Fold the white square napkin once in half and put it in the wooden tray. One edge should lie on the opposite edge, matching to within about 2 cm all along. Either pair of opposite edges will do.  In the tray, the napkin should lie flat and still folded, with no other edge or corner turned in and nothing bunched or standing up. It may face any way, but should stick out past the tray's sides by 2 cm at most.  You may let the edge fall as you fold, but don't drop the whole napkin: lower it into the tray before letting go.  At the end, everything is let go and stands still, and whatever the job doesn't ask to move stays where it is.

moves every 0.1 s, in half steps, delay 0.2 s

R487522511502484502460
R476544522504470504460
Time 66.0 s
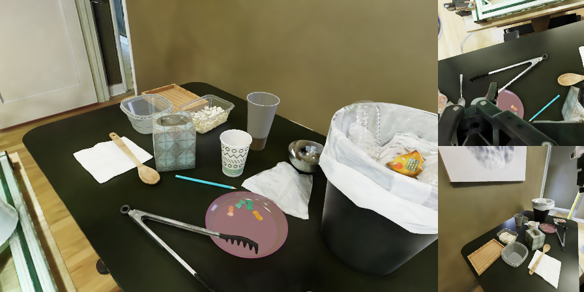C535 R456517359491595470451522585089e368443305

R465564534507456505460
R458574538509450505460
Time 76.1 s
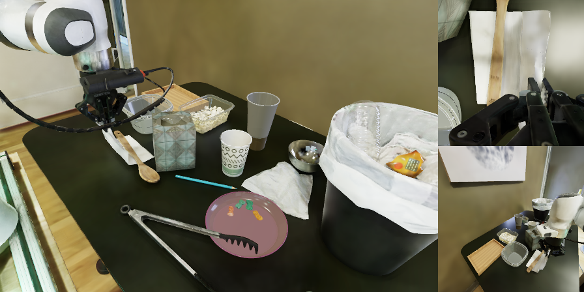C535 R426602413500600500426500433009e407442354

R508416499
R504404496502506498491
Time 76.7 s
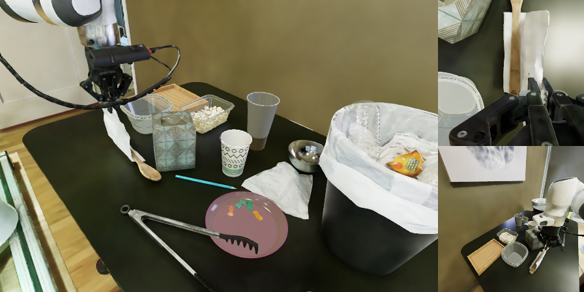C535 R429589417500600499425499433009e404438342

R514342559509504491491
R513356575511504491491
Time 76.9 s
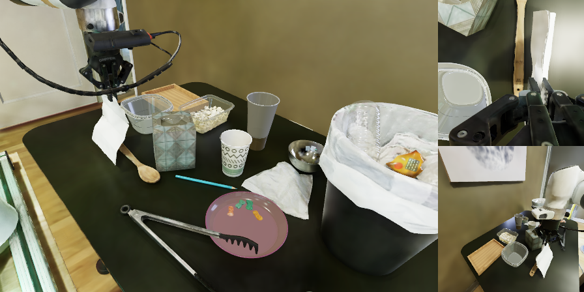C535 R430580420500600500426500433009e402437337

R515374587511504489491
R515416591509504491491
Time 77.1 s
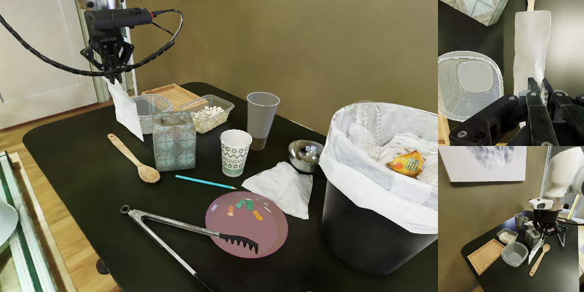C535 R432569425503600502426503433009e400436332

R515450591505504491491
R517478591503504494491
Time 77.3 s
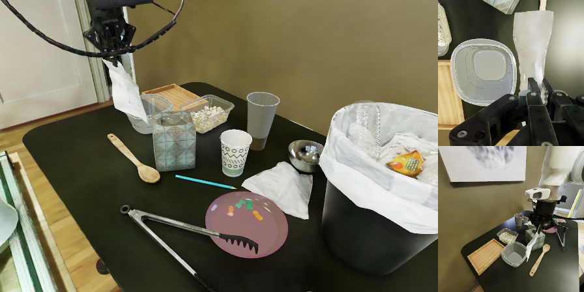C535 R434561432505600506427508433009e400436330

R519496595503504494491
R520504601504504496491
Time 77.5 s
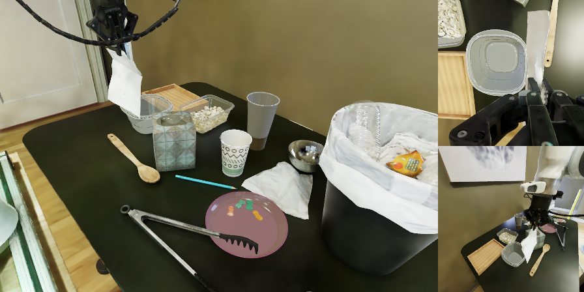C535 R435557439508599508427511432009e400436333

R520504605505504493491
R514502585506504495491
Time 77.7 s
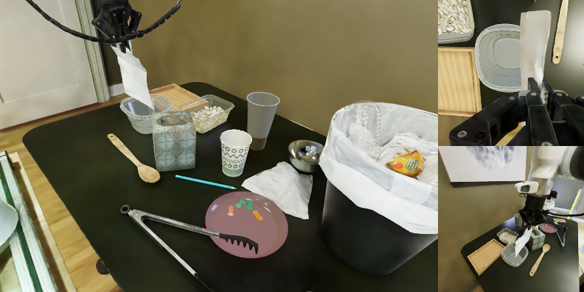C535 R436557445509599509428512432009e401437338

R515500587508504495491
R515498591508504495491
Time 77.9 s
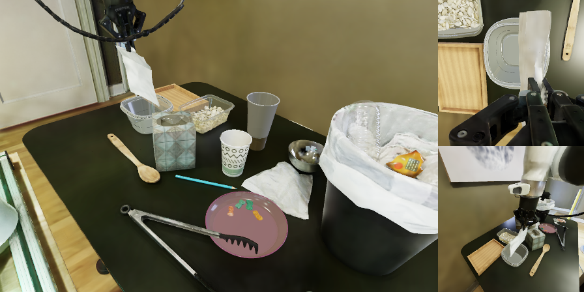C535 R438558451510599509428514432009e403438343

R518496601509504493491
R512494583508504495491
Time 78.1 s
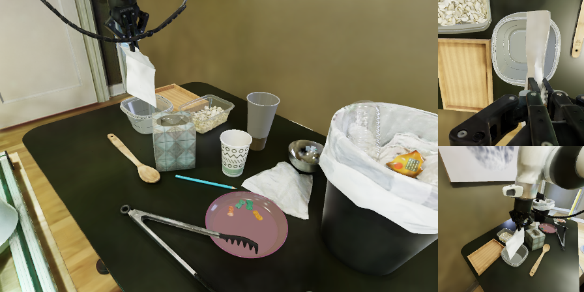C535 R439559457511599510429515431009e405440348

R513496587508504495491
R513496593510504495491
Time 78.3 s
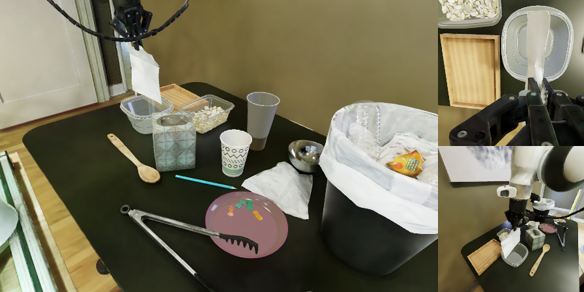C535 R441560463513599511429517431009e406442353

R514494599510504495491
R508492586510504495491
